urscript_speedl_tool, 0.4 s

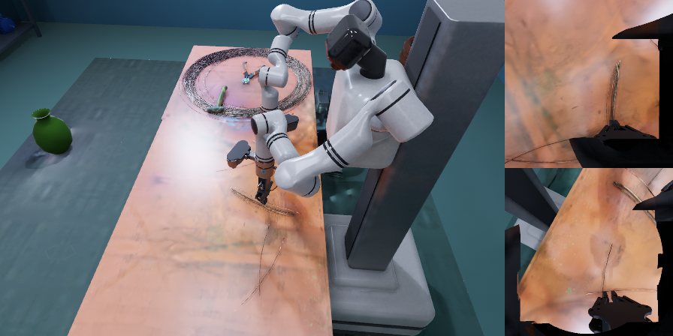R 60 889 959, 0 100 0, -90 0 -43, 12. L 41 891 719, 1 100 -1, 45 1 89, 1. Camera 930, 0 71 70, 100 0 0

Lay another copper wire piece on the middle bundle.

speedl(in_tool([-0.028, -0.010, 0.003, 0.00, 0.00, 0.09]), a=5) # right
rq_move(205) # right
speedl(in_tool([0.012, 0.019, 0.003, 0.01, -0.01, 0.01]), a=5) # left
rq_move(255) # left
